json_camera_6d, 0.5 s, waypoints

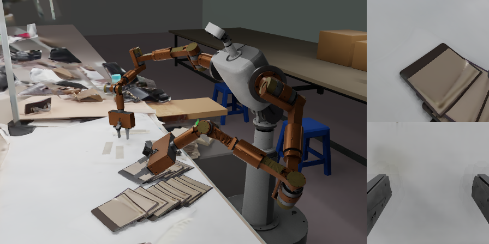R -350 85 2167, 4 95 31, -87 -12 47, 52. L -156 164 1326, -80 52 31, 5 -46 89, 84. Base. Head -8 57. Camera 862, 0 -94 -34
{"right": {"position": [-0.350, 0.085, 2.167], "rotation": [-0.486, 0.291, -0.824, -0.873, -0.115, 0.474], "gripper": 0.052}, "left": {"position": [-0.156, 0.164, 1.326], "rotation": [-0.603, -0.722, -0.339, 0.049, -0.457, 0.888], "gripper": 0.084}, "base": [0.000, 0.000, 0.000], "head": [-0.131, 0.999]}

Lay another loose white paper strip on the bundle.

{"right": {"position": [-0.352, 0.107, 2.054], "rotation": [0.081, 0.329, -0.941, -0.997, 0.041, -0.072], "gripper": 0.053}, "left": {"position": [-0.156, 0.164, 1.326], "rotation": [-0.601, -0.723, -0.339, 0.049, -0.457, 0.888], "gripper": 0.083}, "base": [0.000, 0.000, 0.000], "head": [-0.130, 0.998]}
